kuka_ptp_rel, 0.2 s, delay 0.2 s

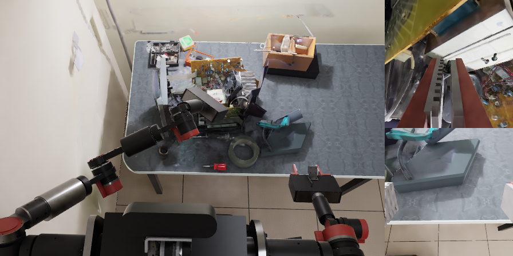R joints 66 -70 -70 -135 27 64 1, 308 -415 201, 76 -2 -65, -1 -100 2, 70. L joints -131 -117 150 -59 -7 63 150, 548 -114 230, 49 -44 -75, 63 77 -4, 4. Camera -39 -47 1383, 38 2 -92, 2 -100 -1

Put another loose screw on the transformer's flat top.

L: PTP_REL {A1 -0.06, A2 -0.02, A3 0.14, A4 0.25, A5 -0.10, A6 -0.31, A7 -0.05}
L: GRIP(0.4)
